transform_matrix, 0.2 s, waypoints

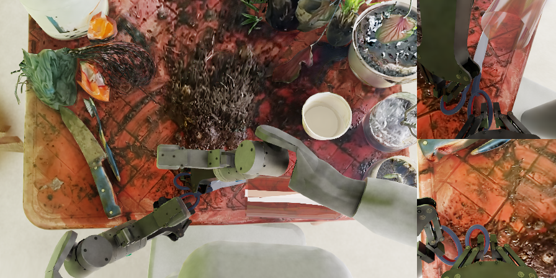R 267 121 16, -3 55 -83, 100 5 0, 10. L 193 107 16, 42 -64 -65, -84 -55 0, 9. Camera 122 60 1108, 20 2 -98, 8 -100 0
right matrix: -0.040 0.999 -0.028 0.267 0.831 0.049 0.555 0.121 0.555 -0.001 -0.832 0.016; gripper: 0.010
left matrix: 0.352 -0.837 0.419 0.193 -0.541 -0.548 -0.638 0.107 0.764 -0.002 -0.646 0.016; gripper: 0.009

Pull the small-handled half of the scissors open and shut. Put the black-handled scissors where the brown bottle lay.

right matrix: -0.039 0.999 -0.028 0.267 0.831 0.049 0.554 0.122 0.555 -0.002 -0.832 0.016; gripper: 0.000
left matrix: 0.352 -0.837 0.419 0.193 -0.542 -0.547 -0.638 0.107 0.763 -0.003 -0.646 0.016; gripper: 0.000
